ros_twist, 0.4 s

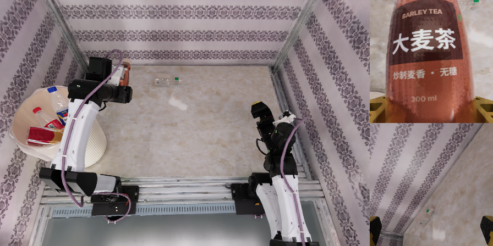R 258 -297 263, 98 6 -18, -12 -50 -85, 93. L 323 253 305, 59 -8 -80, -16 -99 -2, 54. Camera -181 25 950, 49 -3 -87, -3 -100 2

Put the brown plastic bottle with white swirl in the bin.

right_twist: {linear: {x: 0.000, y: 0.000, z: 0.000}, angular: {x: 0.00, y: 0.00, z: 0.00}}
right_gripper: {position: 0.093}
left_twist: {linear: {x: -0.076, y: 0.134, z: 0.087}, angular: {x: -0.01, y: -0.06, z: 0.34}}
left_gripper: {position: 0.031}
